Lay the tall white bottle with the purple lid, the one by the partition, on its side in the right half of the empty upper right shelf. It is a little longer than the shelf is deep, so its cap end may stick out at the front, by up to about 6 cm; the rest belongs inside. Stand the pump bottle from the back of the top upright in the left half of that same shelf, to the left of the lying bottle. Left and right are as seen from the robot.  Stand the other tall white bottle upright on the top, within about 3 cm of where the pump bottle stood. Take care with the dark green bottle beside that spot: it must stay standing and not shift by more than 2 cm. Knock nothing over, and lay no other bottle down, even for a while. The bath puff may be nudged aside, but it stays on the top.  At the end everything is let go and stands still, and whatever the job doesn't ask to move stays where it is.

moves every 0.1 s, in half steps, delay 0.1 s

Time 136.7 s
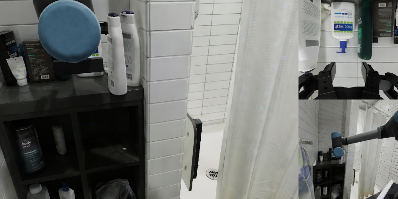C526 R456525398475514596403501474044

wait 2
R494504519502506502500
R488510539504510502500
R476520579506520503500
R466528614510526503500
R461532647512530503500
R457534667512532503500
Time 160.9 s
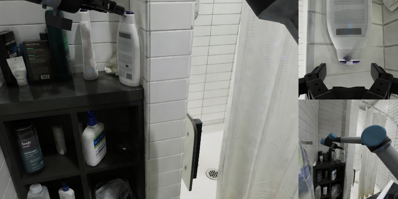C526 R477517427572531563434499575074

R547538547488524515500
R547540549486524516500
R538534540489520511500
R529530531491514509500
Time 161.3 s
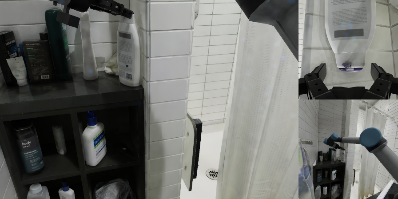C526 R483520432575538554442499581074

R518522520494508505460
R509518511496504502460
R503514506498502500460
R500512504
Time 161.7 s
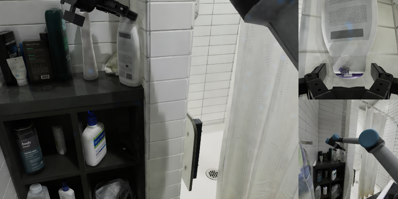C526 R486522435576542550446499584069

R500512502498502498460
R498512502498500498460
R498506498498500498460
R496498496498500498460
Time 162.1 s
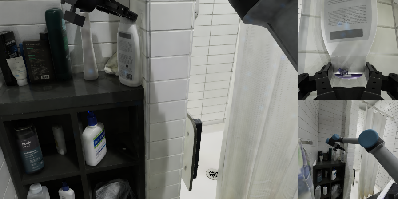C526 R486522435576542549446499584052

R493492493
R491486491
R493486491
R493488493
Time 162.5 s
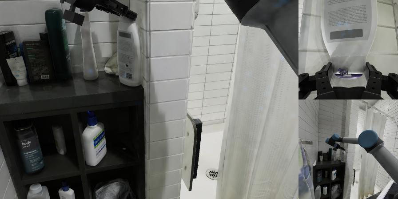C526 R486521435576542549446500584051

R495494494
R496496496
R496498496
R496500498
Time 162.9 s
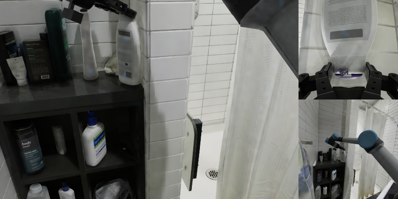C526 R485520434577542549446501584051

hold
hold
hold
hold
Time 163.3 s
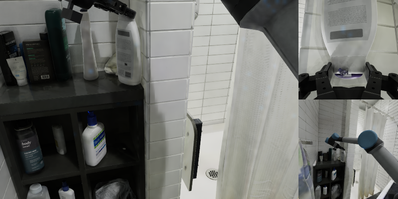C526 R485520434576542549446501584051

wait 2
R497498476502506504490
R495498450503512508490
R488496407503522514490
R484494369506532519490
R481498337507542525490
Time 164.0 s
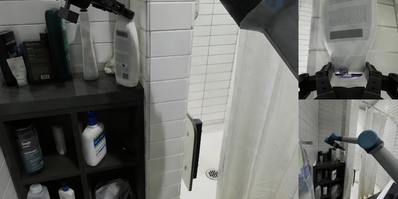C526 R484520429577544546450498586051

R480500315507548529490
R489516318510558533490
R496532327510564537490
R508546346512570539490
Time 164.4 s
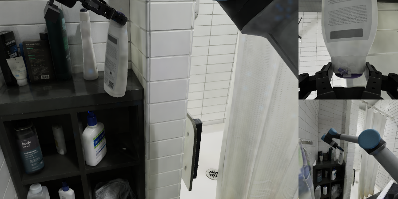C526 R482521409579552532468491594051

R516556364513574543490
R521566375513576543490
R522570383513576545490
R523580393513576545490
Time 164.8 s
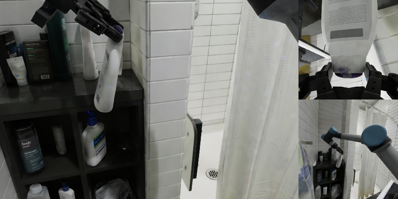C526 R483528392576564512499483598051

R524588401513576545490
R523602413513576545490
R522616421513576547490
R519634434511576547490
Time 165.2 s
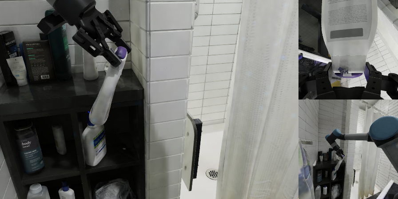C526 R485539379564577493533480592051

R516648444511576547490
R515660456511576547490
R514670462513576545490
R513676468513578545490
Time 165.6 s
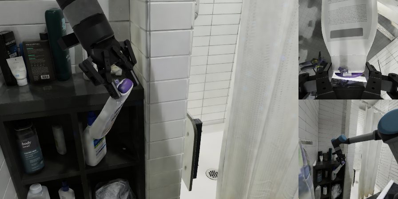C526 R487557373543588480564486576051

R513678470513578545490
R513680472513578547490
R513680472513576547490
R513674474513574545490
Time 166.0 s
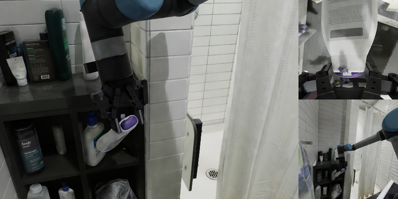C526 R488579369519595475586496551051

R511666475511570543490
R510638479510560537490
R508612481507548529490
R507576487504534522490
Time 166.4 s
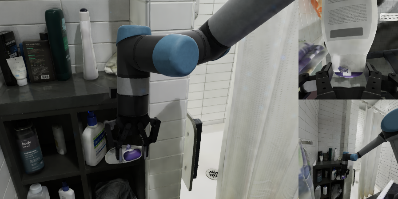C526 R489599366495598478596510524051

R505546491503520514490
R505524493501512508490
R504512496500506504490
R504506498
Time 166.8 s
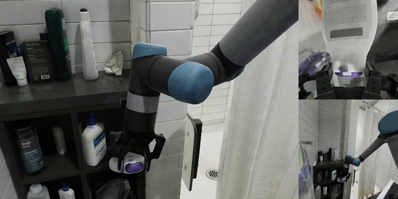C526 R490606365486597481598517514051

R502504498
hold
hold
hold
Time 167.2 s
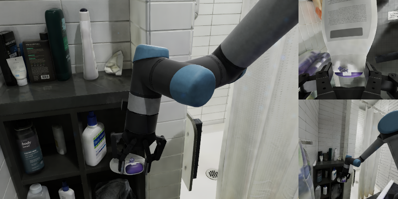C526 R490607365485597481598517513051

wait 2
R496512519506500501490
R492526537512500503490
R485550570525500505490
R480568595535500508490
R474582615543500509490
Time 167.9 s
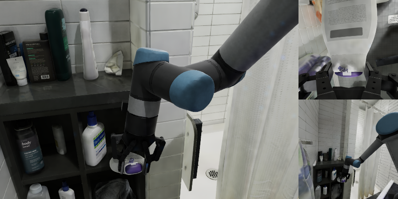C526 R489610369484598486597518513051

R469590628547500511490
R468594634549500511490
R466594636552500513490
R466594638552500513490
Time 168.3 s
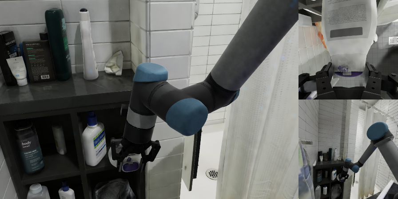C526 R486621383480598504597519517050

R464594639552500513490
R466592632550500513490
R467590626547500511490
R475580603541500510490
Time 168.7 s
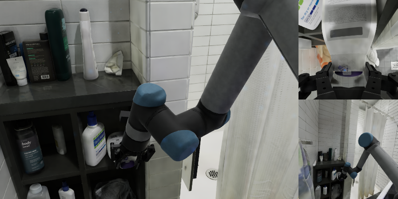C526 R482633399475594524596521521050

R480570581535500508490
R488554556527500507490
R492540537519500504490
R494524523512500503490
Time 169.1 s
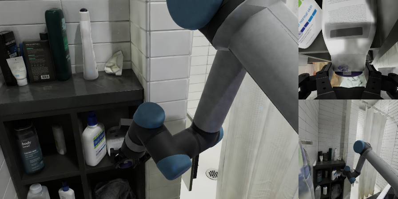C526 R479642409471588538595521524050

R496514515506500501490
R497506508
R499502506
R498500504
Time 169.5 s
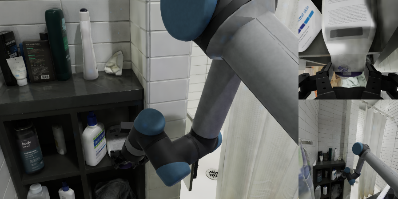C526 R479644411470586541595521525050

hold
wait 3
R500500500500500500524
R500500500500500500524
R500500500500500500524
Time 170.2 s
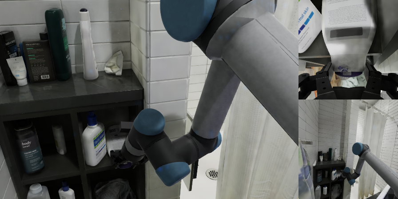C526 R479644412470586541595521525050

R500500500500500500524
R507482491500500500523
R512464481500500500509
R523434455
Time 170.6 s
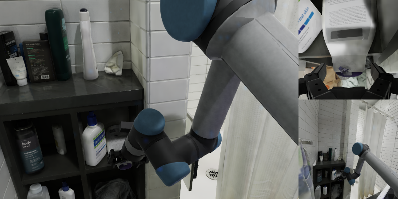C526 R479644412470586541595521525074

R529410433
R532402404
R532400384
R526414387
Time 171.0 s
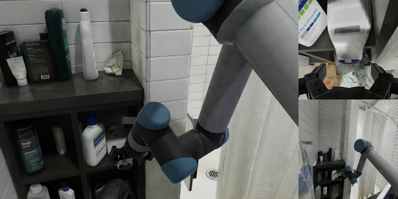C526 R482635405471586541595521525075

R521428395
R514448424
R509466451
R505480471
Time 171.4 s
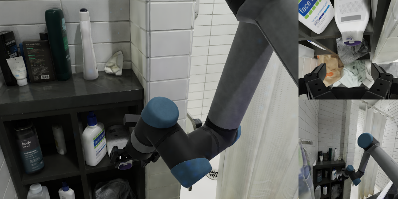C526 R485626393471586541595520525075

R502488484
R501492492
R499494494
hold
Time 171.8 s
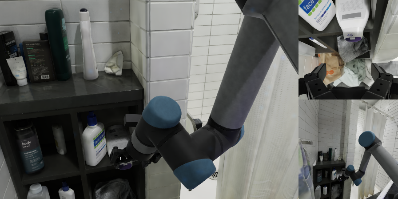C526 R485625390471586541595521525075

hold
hold
hold
hold
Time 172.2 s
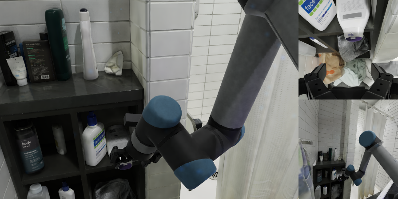C526 R485624389470586541595521525075

hold
hold
hold
hold
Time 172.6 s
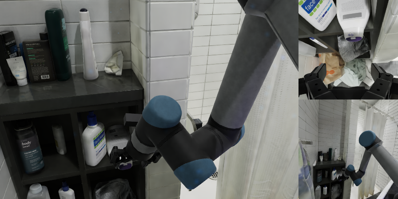C526 R485624390470586541595521525075

hold
hold
hold
hold
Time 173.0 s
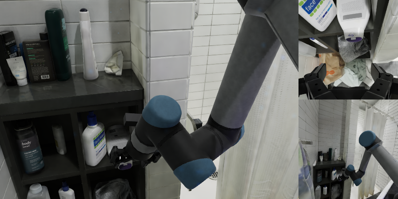C526 R485624390470586541595521525075

hold
hold
hold
hold
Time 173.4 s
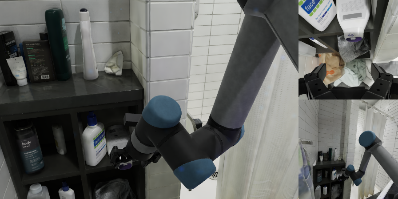C526 R485624390470586541595521525075

done
